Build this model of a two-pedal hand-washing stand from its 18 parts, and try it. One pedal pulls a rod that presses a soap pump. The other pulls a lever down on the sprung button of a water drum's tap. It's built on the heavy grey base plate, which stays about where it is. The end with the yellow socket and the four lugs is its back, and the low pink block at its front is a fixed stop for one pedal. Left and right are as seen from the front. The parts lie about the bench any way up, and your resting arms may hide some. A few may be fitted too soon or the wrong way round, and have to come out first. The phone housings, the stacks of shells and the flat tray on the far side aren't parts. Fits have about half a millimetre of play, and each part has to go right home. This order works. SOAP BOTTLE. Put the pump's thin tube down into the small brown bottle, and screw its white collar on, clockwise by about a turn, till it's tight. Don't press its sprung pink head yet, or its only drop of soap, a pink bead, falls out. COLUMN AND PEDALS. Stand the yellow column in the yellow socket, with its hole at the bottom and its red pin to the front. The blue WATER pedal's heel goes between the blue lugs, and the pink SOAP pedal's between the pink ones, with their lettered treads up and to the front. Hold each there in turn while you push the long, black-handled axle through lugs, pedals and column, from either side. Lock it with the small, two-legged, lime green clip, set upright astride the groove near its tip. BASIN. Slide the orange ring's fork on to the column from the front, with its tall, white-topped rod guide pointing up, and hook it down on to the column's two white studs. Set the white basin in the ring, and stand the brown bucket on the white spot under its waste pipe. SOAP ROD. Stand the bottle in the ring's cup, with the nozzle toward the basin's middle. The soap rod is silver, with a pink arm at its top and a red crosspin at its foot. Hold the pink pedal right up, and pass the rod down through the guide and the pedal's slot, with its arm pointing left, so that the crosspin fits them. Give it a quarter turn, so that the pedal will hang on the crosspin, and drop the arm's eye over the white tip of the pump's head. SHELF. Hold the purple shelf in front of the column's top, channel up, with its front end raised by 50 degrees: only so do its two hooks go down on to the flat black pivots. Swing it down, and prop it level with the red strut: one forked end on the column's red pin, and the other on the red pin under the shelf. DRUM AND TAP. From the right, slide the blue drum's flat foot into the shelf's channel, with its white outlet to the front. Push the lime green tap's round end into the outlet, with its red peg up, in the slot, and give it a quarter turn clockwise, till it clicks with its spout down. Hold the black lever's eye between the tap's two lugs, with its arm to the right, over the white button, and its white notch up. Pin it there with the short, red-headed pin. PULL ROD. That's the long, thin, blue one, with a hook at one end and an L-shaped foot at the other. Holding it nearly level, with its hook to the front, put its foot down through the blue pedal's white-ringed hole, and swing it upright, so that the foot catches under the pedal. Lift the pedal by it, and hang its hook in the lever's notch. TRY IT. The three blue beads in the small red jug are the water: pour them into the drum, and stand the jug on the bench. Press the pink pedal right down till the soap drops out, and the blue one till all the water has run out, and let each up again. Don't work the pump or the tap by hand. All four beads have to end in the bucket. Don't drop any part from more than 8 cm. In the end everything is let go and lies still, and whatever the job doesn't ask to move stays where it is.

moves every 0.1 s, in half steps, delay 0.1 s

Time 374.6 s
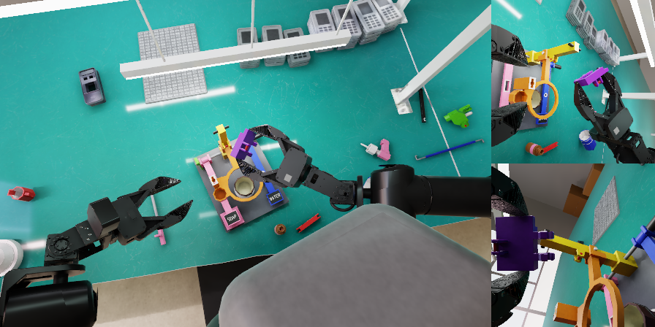C574 R495661309419528551458533415072e630619262 L464662279570551550555506417049e425637161

L567504526515492470500e530512489
L588502531518484456500e543516483
L594494534517476448500e552516481
L584488533514468442500e556514479
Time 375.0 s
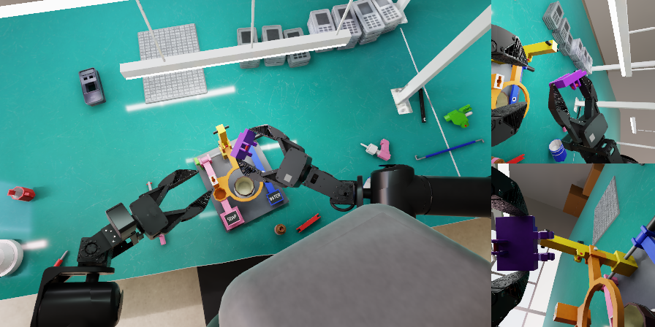C574 R495661309419528551458533415072e630619262 L478660286573526563565504424049e432639158

L564486527508462441500e557510477
L542494517501460445500e552506479
L523500508498468455500e542504483
L512506500497480471500e526502490
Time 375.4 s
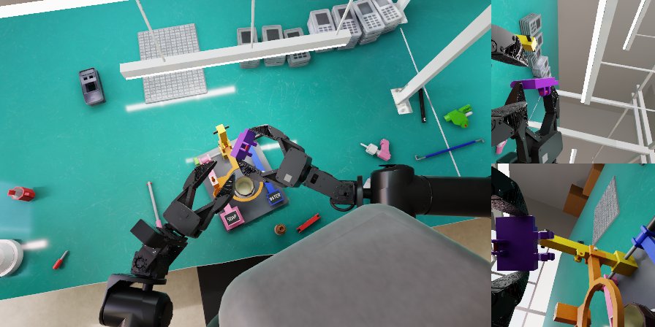C574 R495661309419528551458533415072e630619262 L487657292556495583580480444049e442641154

L506506499498492489500e511502496
L504504499
hold
hold
